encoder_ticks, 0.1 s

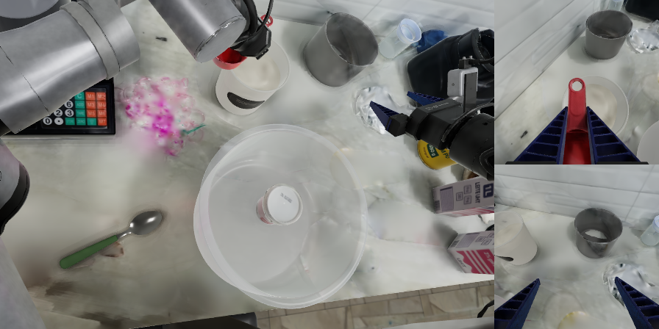R joints 1 -49 -12 -127 -52 61 -85, 434 -309 204, 77 24 -60, 29 -96 -1, 103. L joints -69 43 -52 -85 69 47 89, 541 -19 213, 46 -59 -67, -80 -60 -1, 27. Camera 152 196 708, 26 -33 -91, -8 -94 32
2060,1493,1916,603,1458,2737,1077,103,1265,2541,1453,1077,2831,2587,3061,27

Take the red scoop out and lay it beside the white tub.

2060,1493,1916,603,1458,2737,1077,103,1294,2576,1452,1014,2748,2606,2949,0
